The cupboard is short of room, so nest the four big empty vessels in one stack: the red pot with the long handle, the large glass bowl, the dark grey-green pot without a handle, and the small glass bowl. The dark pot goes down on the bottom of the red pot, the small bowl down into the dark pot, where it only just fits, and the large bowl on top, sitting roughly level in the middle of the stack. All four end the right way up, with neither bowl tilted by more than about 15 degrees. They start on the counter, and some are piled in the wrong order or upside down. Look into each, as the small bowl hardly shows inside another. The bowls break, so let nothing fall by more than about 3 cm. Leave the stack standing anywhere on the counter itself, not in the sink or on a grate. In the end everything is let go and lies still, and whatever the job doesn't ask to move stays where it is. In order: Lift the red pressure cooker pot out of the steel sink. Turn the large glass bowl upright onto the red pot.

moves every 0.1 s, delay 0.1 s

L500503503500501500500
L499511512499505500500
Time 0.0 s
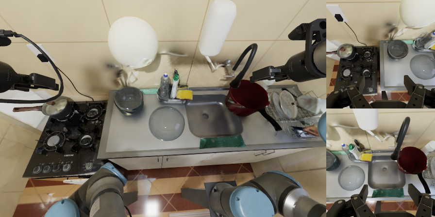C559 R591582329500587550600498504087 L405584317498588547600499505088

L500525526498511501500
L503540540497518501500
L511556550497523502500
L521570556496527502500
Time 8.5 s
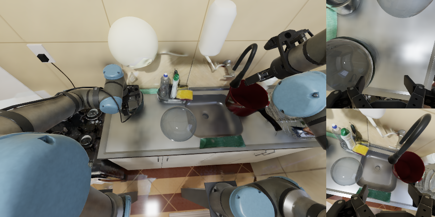C559 R600599343504591542592480533087 L450671351499600505519505402088

R529543523493483491500
R531546520493482491500
R533548518492481491500
R535550515492481492500
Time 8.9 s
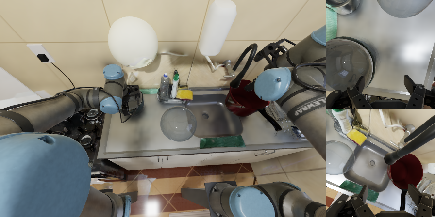C559 R610615351507594535579474555087 L450671351499600505519505402088

R537551512492481493500
R537552508492481494500
R537552505493481495500
R537552502493482496500
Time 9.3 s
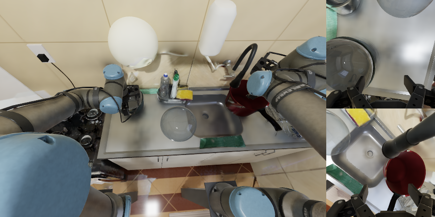C559 R624634355507596527561475575087 L450671351499600505519505402088

R536550499493483496500
R533548496493484497500
R531544493494484497500
R528540492495486498500
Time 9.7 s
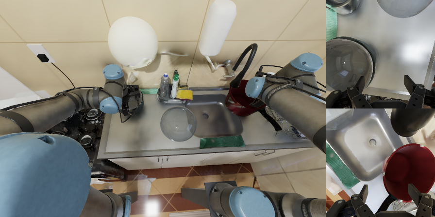C559 R636652354506598520542479588087 L450671351499600505519505402088

R524536492496488499500
R520531492496490500500
R516525492497491500500
R513518494498494499500
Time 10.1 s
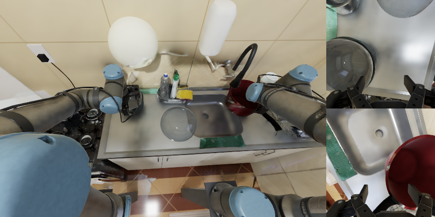C559 R644663351504599516529483594087 L450671351499600505519505402088

R508512496499496500500
R504506498
R501502498
hold
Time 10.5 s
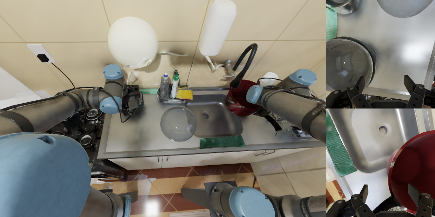C559 R646666350504599515525484595087 L450671351499600505519505402088

hold
hold
R502504503500501500488 L500504504500500500492
R503508507500501500488 L499508507500500500492
R504512510500500500476 L499511510500500500485
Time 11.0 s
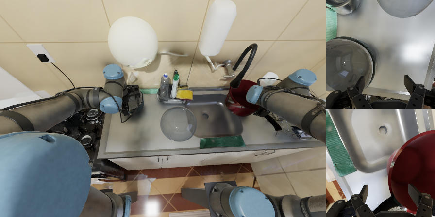C559 R646667351504599515526484595076 L450672352499600505519505402081

R503511510500500499487 L498511510500500500492
R503512509500500499479 L498511511500500500486
R502512508500500500491 L498511511501500500492
R501514507500499500488 L499511510500500500485
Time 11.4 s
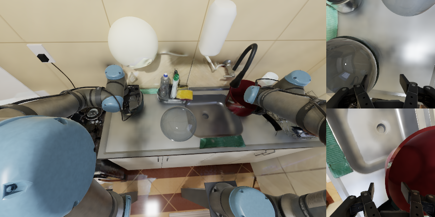C559 R647672354504599515526484595055 L449676356499600505519505402067

R500514506 L499511509500500500491
R501515504500500500493 L499512508500500500486
R500516503 L499513507500500500492
R500516503500500500489 L499514506500500500491
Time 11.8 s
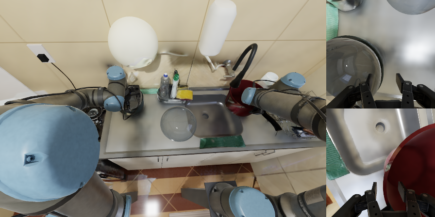C559 R647677356504599515525484595048 L449680358499600505519505402052

R500516502500500500492 L499515504
R500516502500500500493 L499515502500500500489
R500516502 L500516500500500500491
R500510502 L500516500500500500491
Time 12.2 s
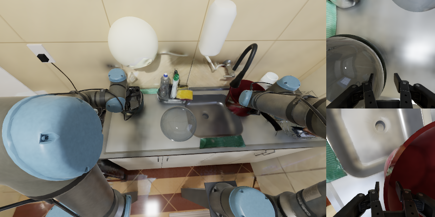C559 R648682356504599515525484595040 L449685360499600505519505402041

R500505501 L500516500
L500510500
R500500500500500500486 L500509500
R500500500500500500486 L500510500
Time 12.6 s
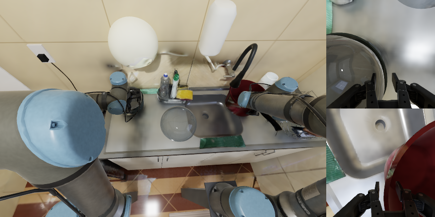C559 R648684356504599515525484595040 L449689360499600505519505402040

R500500500500500500487 L500511500
R500500500500500500473 L500506500500500500486
R500500500500500500474 L500502500500500500486
R500499500500500500474 L500501499500500500460
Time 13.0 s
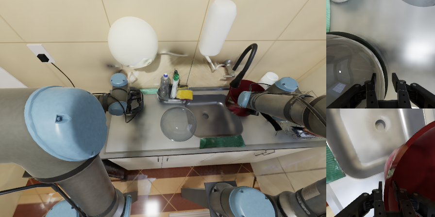C559 R648684356504599515525484595016 L449692360499600505519505402028

R500499500500500500485 L500500499500500500472
R500498500500500500490 L500500499500500500475
R500497501500500500491 L500499500500500500488
R500494501500500500491 L500499500500500500490
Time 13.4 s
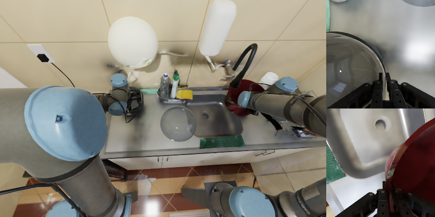C559 R648684356504599515525485596010 L449692360499600505519505402010

R500491502 L500498500500500500490
R500489502 L500498500500500500490
R500491502
R500489502 L500493501
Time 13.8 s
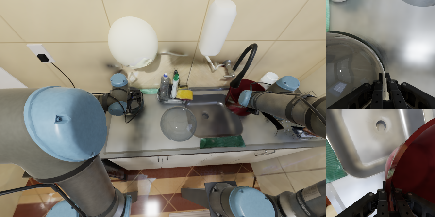C559 R648681356504599514525485596010 L449692360499600505519505402010

R500486503 L500487501
R500482503 L500482501
R500483503 L500482501
R500488502 L500488502
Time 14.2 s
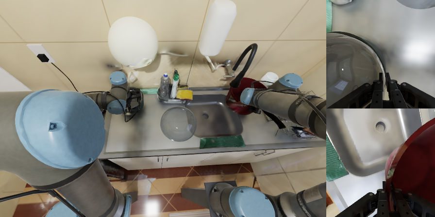C559 R648677356504599514525485596010 L449687359499600504519504402010

R500494502 L500493503
R500497502 L500498502
R500497502 L500498502
R500497502 L500498502
R500497502 L500498502
R500498502 L500498502
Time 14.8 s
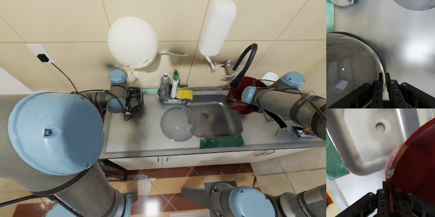C559 R648675356504599515525485596010 L449686360499600504519504402010

R500499502 L500498502
hold
hold
hold
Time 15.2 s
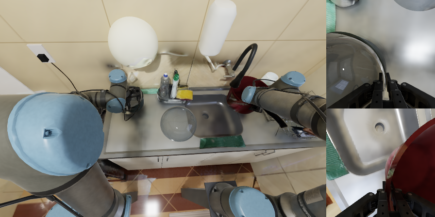C559 R648675356504599515525484595010 L449685360499600505519505402010

hold
L494496499
L477486498499501501490
L452473494498503501490
L429460487498504501490
L414450478498504500490
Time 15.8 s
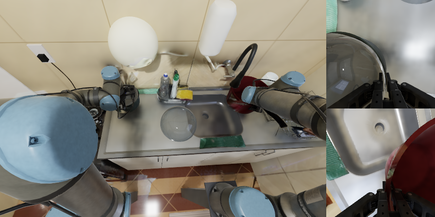C559 R648675357504599515525484595010 L434677359498600504516504401010

L408444466497504500490
L408442454497504500490
L414443445497505499490
L425448439498505499490
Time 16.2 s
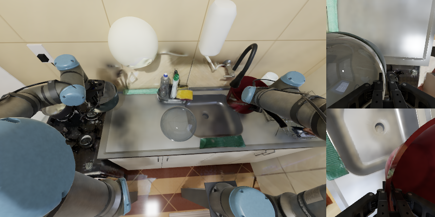C559 R648675357504599515525484595010 L400656344498600501511501401010

L439455439498505498490
L454462444498504499490
L469473455498503499490
L483484471
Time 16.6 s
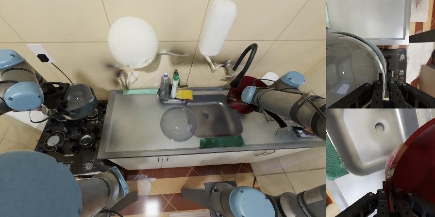C559 R648675357504599515525484595010 L381641324500600498506498400010

L493494487
L499500496
hold
hold
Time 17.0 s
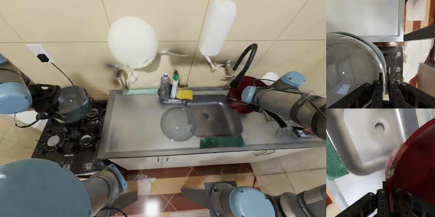C559 R648675357504599515525484595010 L379639321500600498505498400010

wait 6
R493496491500498501491
R476488470499491505491
R453479441498482510491
R437476419497475513491
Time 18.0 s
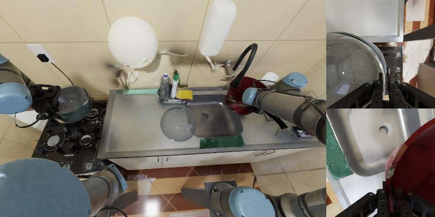C559 R640672347497599514516487598010 L379639321500600498505498400010

R432479411499474514491
R440486420500477513491
R459492444501485510491
R482497474500493504491
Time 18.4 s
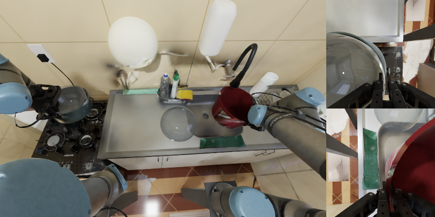C559 R618665319478597510490487599010 L379639321500600498505498400010

R496500493
hold
hold
hold
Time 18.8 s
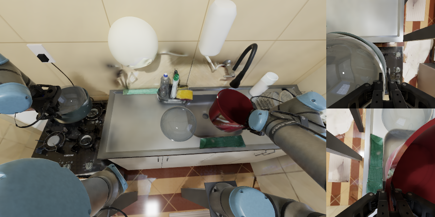C559 R617665317477597510488488599010 L379639321500600498505498400010

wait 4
R496499501
R485494507
R470488514499500500491
R454480521498499500491
R440474524
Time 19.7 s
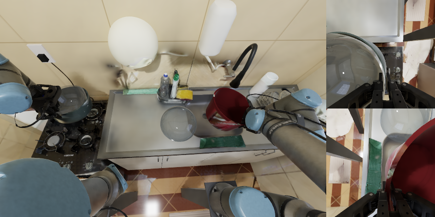C559 R608662321477597508488489599010 L379639321500600498505498400010

R427470523498500499491
R417467517
R411464510498500499491
R408462500
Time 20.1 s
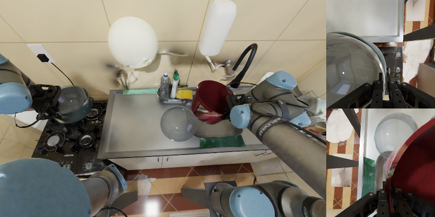C559 R578651328477597505488492599010 L379639321500600498505498400010

R409462491498500500491
R414464482
R422466476498500500491
R434470473
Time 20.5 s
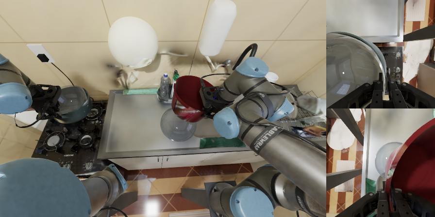C559 R550640324477597503488494599010 L379639321500600498505498400010

R447474474
R462480479500500501491
R476487486
R490493495
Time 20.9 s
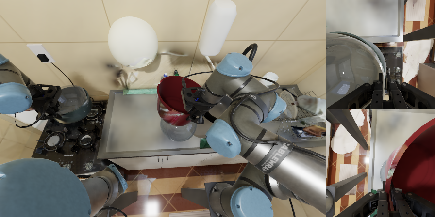C559 R530631314477597501488496599010 L379639321500600498505498400010

R497497499
R501498502
R501499501
R501499501
R501499501
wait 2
R495500504
R482503513500500498491
R461509524501501496491
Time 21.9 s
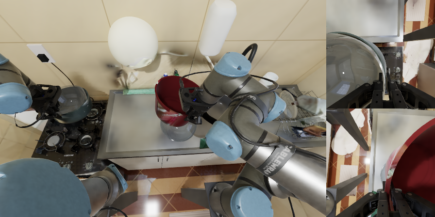C559 R528630315477597502488496599010 L379639321500600498505498400010

R439518532501500494491
R420528536502500493491
R406539536503500492491
R396552531505501492491
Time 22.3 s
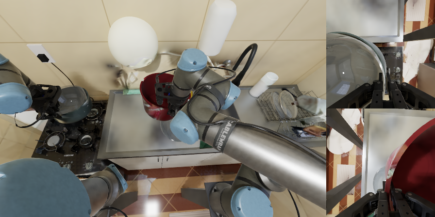C559 R506638327484599503488495599009 L379639321500600498505498400010

R394563523505501492491
R396570513505500493491
R406572504505500494491
R420568497505500495491
